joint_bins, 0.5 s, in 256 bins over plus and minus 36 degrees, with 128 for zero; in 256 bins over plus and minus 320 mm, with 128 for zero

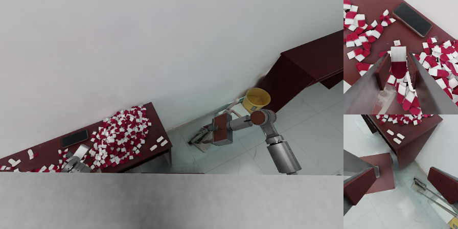R joints 112 -71 -109 -84 56 84 -63, 389 -183 199, 9 56 -82, 99 -17 -1, 84. L joints -58 -82 110 -113 37 73 -95, 281 540 113, 34 43 -84, 89 -45 13, 26. Torso joints 280. Base. Camera 63 -1 974, 51 1 -86, 1 -100 -1

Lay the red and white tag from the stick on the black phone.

128 128 128 128 128 128 128 255 99 128 115 162 110 132 112 66 128 128 128 128
